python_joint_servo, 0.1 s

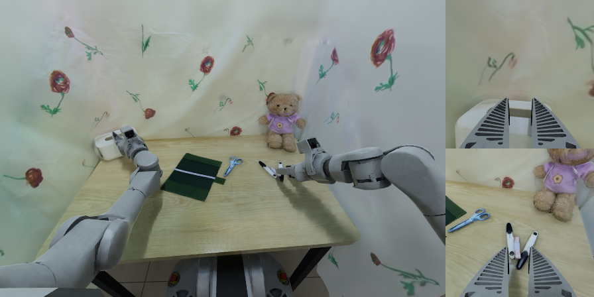R joints -77 -40 4 -131 62 -71 -20, 393 -222 59, 67 22 -71, 31 -95 0, 42. L joints 46 9 5 -50 -12 -15 39, 606 502 106, 75 66 -4, 66 -75 0, 45. Base. Camera -112 24 578, 78 -1 -63, -1 -100 -1
right.servo_j([-1.336, -0.704, 0.072, -2.288, 1.085, -1.231, -0.350])
right.gripper.move(0.042)
left.servo_j([0.803, 0.151, 0.093, -0.869, -0.208, -0.259, 0.684])
left.gripper.move(0.045)
base.move(0.000, 0.000, 0.000)

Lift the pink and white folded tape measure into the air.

right.servo_j([-1.289, -0.671, 0.002, -2.253, 1.054, -1.203, -0.380])
right.gripper.move(0.037)
left.gripper.move(0.046)
base.move(0.000, 0.000, 0.001)
